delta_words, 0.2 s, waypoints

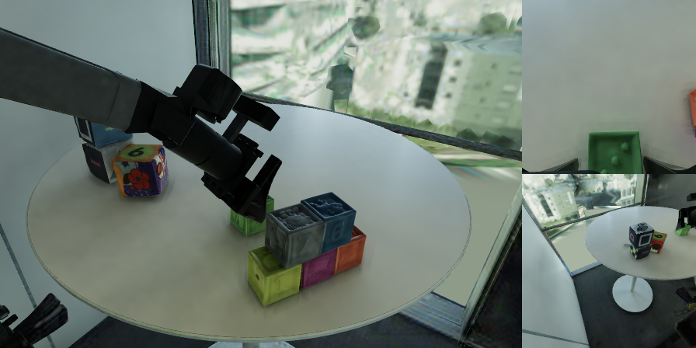R -18 336 485, 59 69 42, 58 0 -81, 74. Camera 374, 1 49 87, 100 -2 0

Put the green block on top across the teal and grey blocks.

R right 4 up 3 tipaway 0
